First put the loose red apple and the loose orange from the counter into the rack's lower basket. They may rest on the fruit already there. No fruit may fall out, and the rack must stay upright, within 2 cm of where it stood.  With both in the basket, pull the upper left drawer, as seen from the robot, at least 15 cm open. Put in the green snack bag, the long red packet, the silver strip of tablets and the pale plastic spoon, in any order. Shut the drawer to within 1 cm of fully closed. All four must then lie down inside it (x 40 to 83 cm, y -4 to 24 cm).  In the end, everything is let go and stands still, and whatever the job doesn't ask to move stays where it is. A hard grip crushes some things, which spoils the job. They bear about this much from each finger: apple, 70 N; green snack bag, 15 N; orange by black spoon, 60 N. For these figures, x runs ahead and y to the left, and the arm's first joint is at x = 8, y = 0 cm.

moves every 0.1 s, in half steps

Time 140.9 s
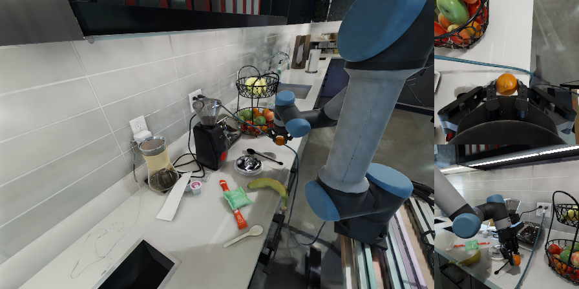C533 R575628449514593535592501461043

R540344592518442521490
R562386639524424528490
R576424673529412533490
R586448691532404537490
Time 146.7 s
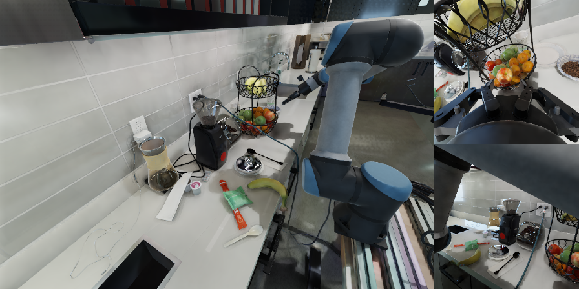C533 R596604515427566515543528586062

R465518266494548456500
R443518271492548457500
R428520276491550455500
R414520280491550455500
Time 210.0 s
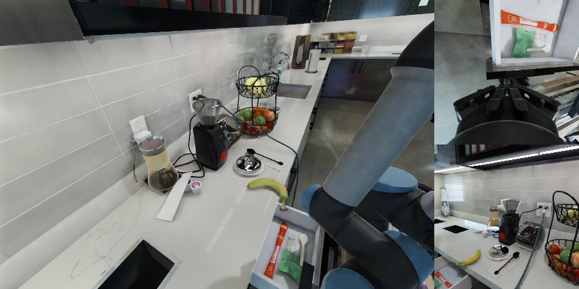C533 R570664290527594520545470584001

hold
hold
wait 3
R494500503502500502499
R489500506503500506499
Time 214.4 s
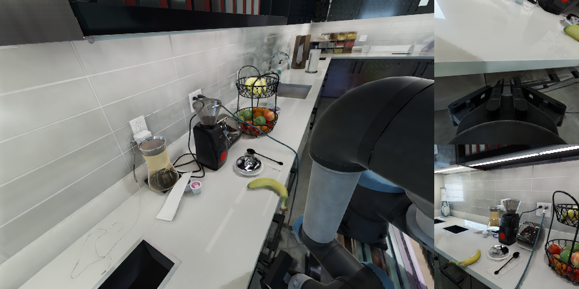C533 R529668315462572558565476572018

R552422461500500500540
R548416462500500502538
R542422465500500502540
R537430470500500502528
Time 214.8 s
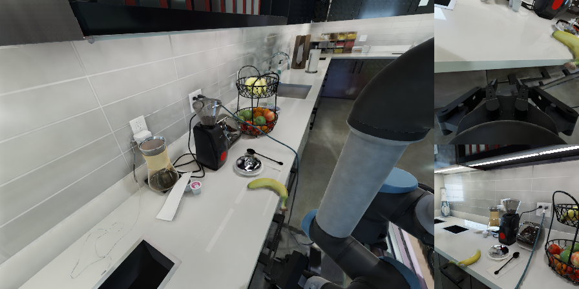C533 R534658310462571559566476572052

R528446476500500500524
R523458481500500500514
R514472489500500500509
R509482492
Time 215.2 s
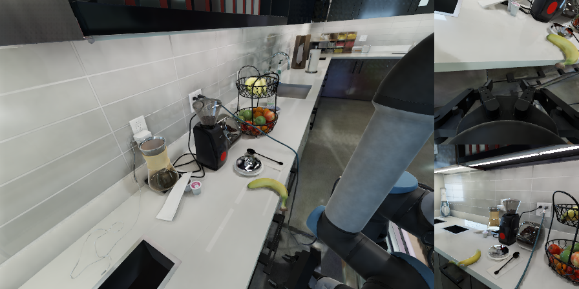C533 R537653308462571559566476571070

R505490495
R503494495
R502496498
R502496498
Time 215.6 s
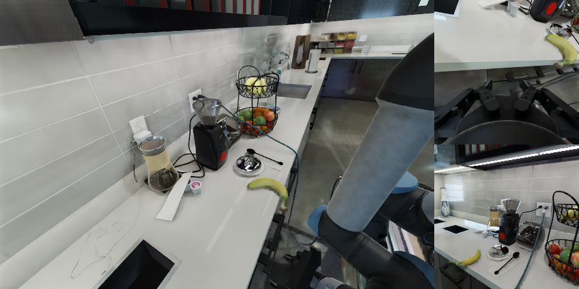C533 R538653308462571559566476571071

hold
hold
hold
hold
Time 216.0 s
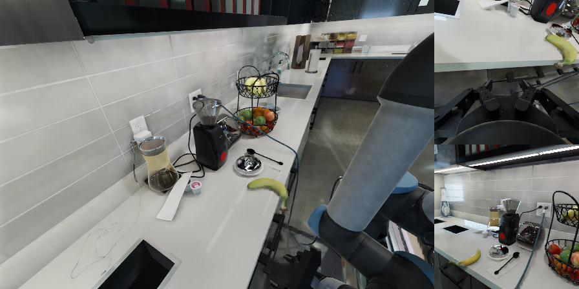C533 R538652307462571559566477572071

hold
hold
hold
hold
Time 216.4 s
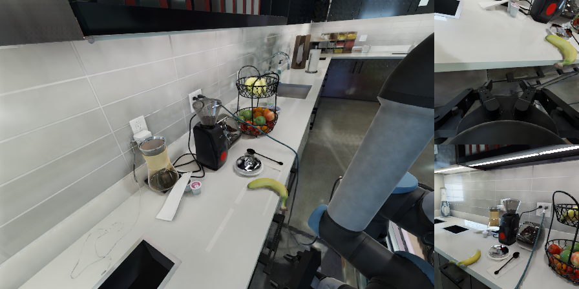C533 R538652307462571559566477572071

hold
hold
hold
hold
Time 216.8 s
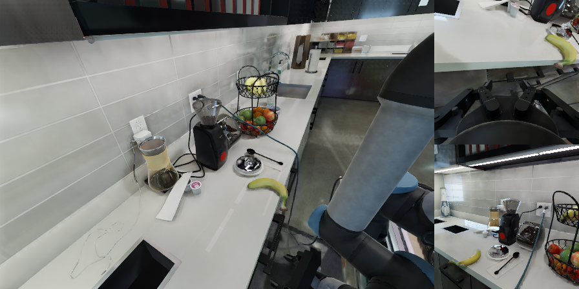C533 R538652307462571559566477572071

hold
hold
hold
hold
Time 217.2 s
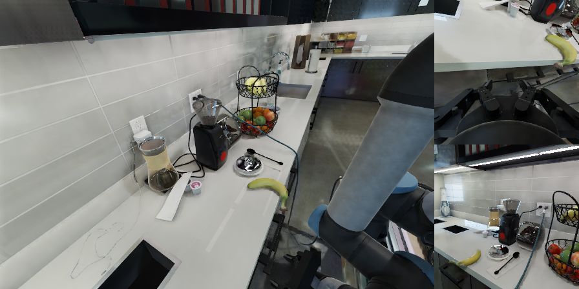C533 R538652307462571559566477572071

done
